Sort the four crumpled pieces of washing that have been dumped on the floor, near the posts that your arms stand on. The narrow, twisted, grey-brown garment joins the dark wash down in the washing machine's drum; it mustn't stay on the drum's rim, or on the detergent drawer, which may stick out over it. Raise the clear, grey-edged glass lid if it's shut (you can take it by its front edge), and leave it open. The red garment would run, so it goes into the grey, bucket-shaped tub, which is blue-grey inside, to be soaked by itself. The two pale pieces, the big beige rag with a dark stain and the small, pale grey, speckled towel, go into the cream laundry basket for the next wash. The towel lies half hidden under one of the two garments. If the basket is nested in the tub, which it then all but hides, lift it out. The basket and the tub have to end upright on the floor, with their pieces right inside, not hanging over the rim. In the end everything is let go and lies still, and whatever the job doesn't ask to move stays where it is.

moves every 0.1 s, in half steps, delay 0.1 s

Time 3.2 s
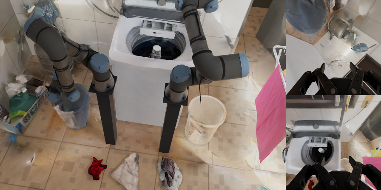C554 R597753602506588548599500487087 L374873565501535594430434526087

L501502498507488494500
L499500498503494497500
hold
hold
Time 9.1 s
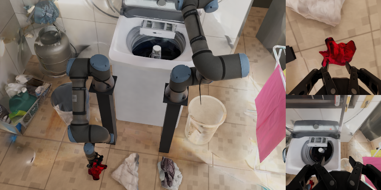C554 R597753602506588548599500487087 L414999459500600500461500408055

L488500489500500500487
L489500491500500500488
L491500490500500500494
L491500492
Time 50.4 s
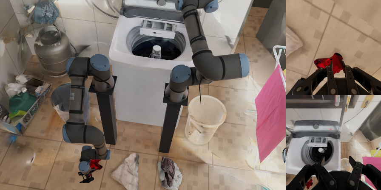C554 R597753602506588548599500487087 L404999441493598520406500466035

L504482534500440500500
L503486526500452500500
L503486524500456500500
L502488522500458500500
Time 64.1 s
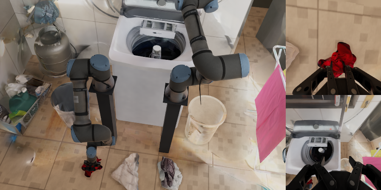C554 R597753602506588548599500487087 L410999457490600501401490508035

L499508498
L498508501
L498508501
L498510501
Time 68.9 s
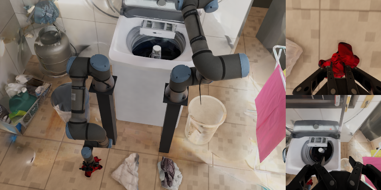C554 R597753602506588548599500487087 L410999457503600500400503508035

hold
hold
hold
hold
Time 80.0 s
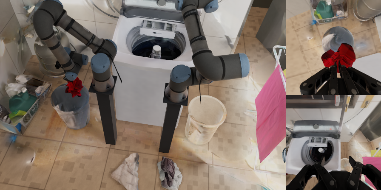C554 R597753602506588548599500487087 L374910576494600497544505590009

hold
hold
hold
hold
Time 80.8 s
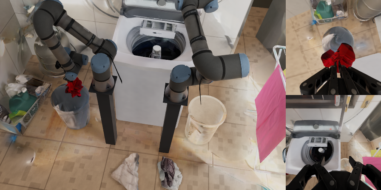C554 R597753602506588548599500487087 L374910576494600497544505590009

hold
hold
hold
hold
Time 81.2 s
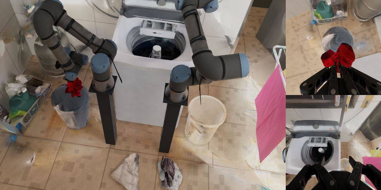C554 R597753602506588548599500487087 L374910576494600497544505590009

hold
hold
hold
hold
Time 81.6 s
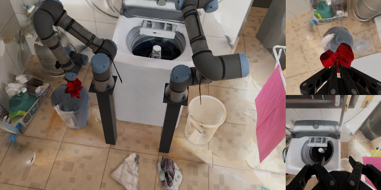C554 R597753602506588548599500487087 L374910576494600497544505590009

hold
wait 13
L494506502
L483526505499506498492
L463558509501514496492
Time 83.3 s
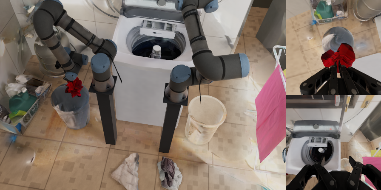C554 R597753602506588548599500487087 L373910576494600497544505590009

L443598512500524492492
L423642516501534489492
L411684516502542487492
L404724515504550484492
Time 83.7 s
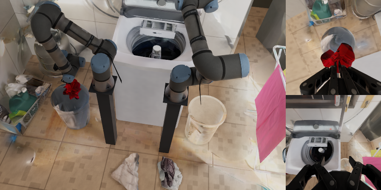C554 R597753602506588548599500487087 L367920578496600498552504586009

L406760515505556482492
L432710509504544486492
L443728506506548484492
L457748502508550483492
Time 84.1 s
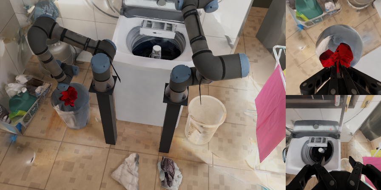C554 R597753602506588548599500487087 L356947580502600500568499573009

L471700500507540488492
L480726497509546487492
L496742495511550486492
L512766492512554484492
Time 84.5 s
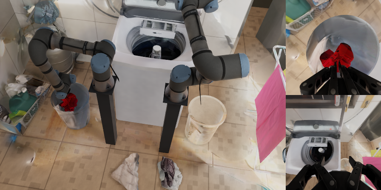C554 R597753602506588548599500487087 L351973580508600501581492559009

L517714493511544486492
L531714491513544488492
L545706489513542488492
L555702488514542490492
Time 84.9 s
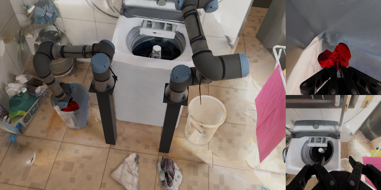C554 R597753602506588548599500487087 L352999579514599504590485541009

L559690489514540490492
L558660491512534490492
L548620494508526493492
L536578496505516496492
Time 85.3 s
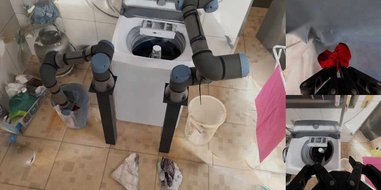C554 R597753602506588548599500487087 L358999578519598506595480525009

L524544497503510497492
L516524497
L510512499
L506506498
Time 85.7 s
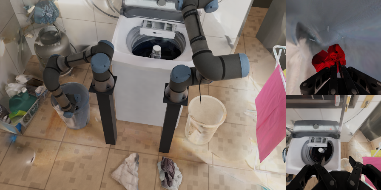C554 R597753602506588548599500487087 L361999577521598507596478519009

L506504498
L504502499
hold
hold
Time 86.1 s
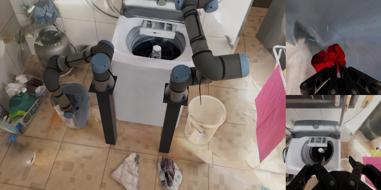C554 R597753602506588548599500487087 L361999577521597507596478519009

hold
L500500500500500500540
L500500500500500500540
L500500500500500500540
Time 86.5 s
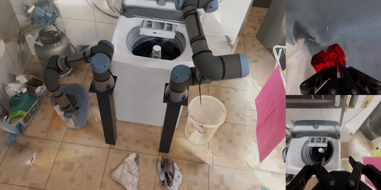C554 R597753602506588548599500487087 L361999577521597507596478519009

L500500500500500500540
L500500500500500500533
L500500500500500500519
hold
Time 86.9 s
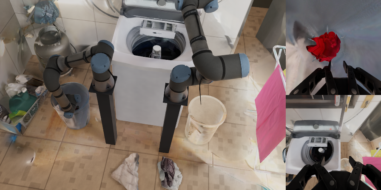C554 R597753602506588548599500487087 L361999577521597507596478519048

hold
hold
hold
hold
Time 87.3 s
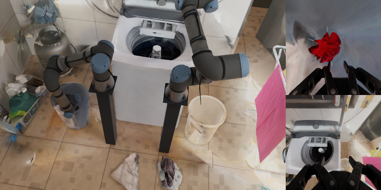C554 R597753602506588548599500487087 L361999577521597507596478519050

hold
hold
hold
L488474501499494502500
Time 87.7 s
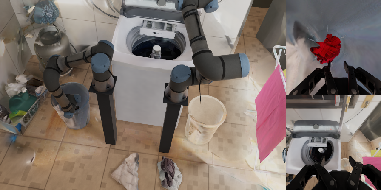C554 R597753602506588548599500487087 L361999577521597507596478519050

L478448504497488503500
L462408507493480506500
L450374508490472507500
L448350509490468507500
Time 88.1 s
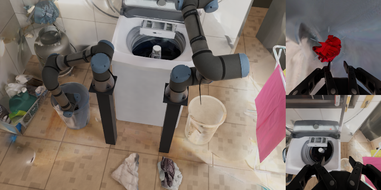C554 R597753602506588548599500487087 L360999578520598507595479523050

L450334508488466510500
L457324508488464510500
L469364507492472509500
L475360507492472509500
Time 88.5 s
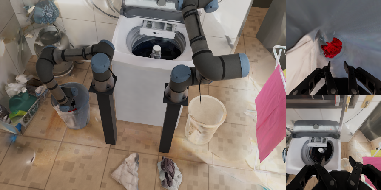C554 R597753602506588548599500487087 L354999579516599505591483537050

L481356508492470509500
L485342506492468509500
L491328505493466510500
L497320505493464510500
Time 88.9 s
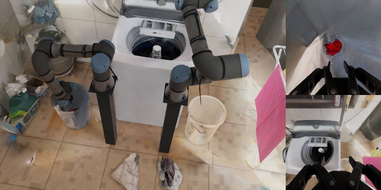C554 R597753602506588548599500487087 L352991579513599503587487548050

L505316503493464510500
L507360502494472508500
L511358501495472510500
L509400502496480507500
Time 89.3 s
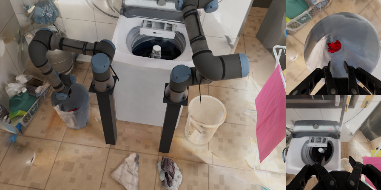C554 R597753602506588548599500487087 L352970580508600502579492561050

L506430500497486505500
L502458501499492502500
L501478502
L498488501
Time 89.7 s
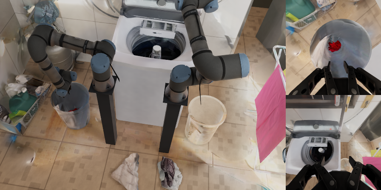C554 R597753602506588548599500487087 L353961580506600501575495566050

L498494501
L498496501
hold
hold
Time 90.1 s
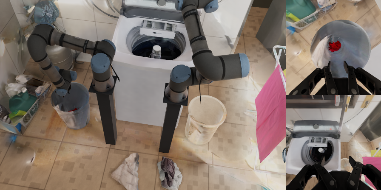C554 R597753602506588548599500487087 L353960580506600501575495566050

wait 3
R506510500498502501500
R523540502494510502500
R550586500487520506500
R585642492478534511500
R617698474470548517500
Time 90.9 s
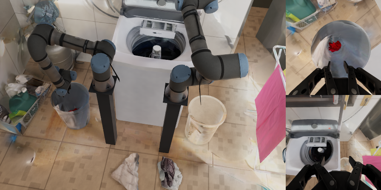C554 R599758602507589545599501484087 L353959580506600501575495566050

R646746445464560525500
R620704448471550521500
R629728414468558526500
R594666429479542521500
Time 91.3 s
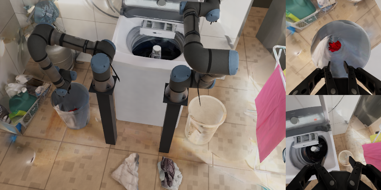C554 R614782598508595532593505463087 L353960580506600501575495566050

R602698393474552526500
R604724355474562533500
R580686375479552527500
R573704341478560533500
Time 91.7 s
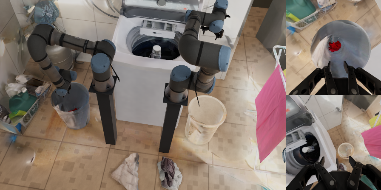C554 R627806587503598520582509443087 L353960580506600501575495566050

R553706318479562535500
R536662352484550530500
R518660339484552532500
R500644344486552531500
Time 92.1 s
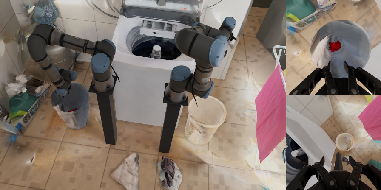C554 R635829568494599512565513425087 L353960580506600501575495566050

R489630353489548528500
R484602380492540523500
R486568417494528516500
R490540451497516511500
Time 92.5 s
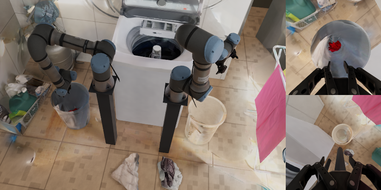C554 R634845551484598509547516413087 L353960580506600501575495566050

R495522474500508506500
R497510488
R498506494
R499504496
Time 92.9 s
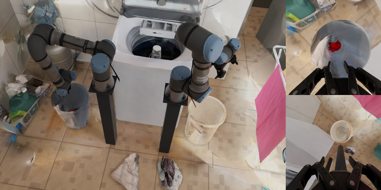C554 R633848546482598509542516411087 L353960580506600501575495566050

hold
hold
hold
hold
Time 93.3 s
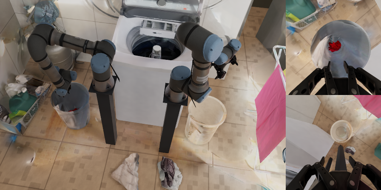C554 R633849546481598510542517411087 L353960580506600501575495566050

hold
R502502499498502501500
R510512497498506501500
R520530490497510503500
R534552482495516504500
R546576472493524506500
R555600459492530509500
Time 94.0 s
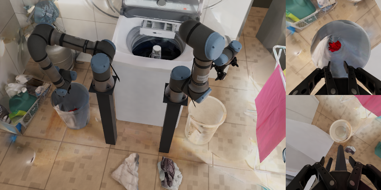C554 R635852545480598509539516409087 L353960580506600501575495566050

R560624443491536511500
R560648426489540514500
R552670408488546516500
R539688391489548518500
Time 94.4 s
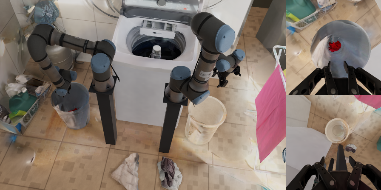C554 R642866538477597508525514404087 L353960580506600501575495566050

R520702375489552520500
R498712363489554520500
R471718356491554519500
R469668388492542515500
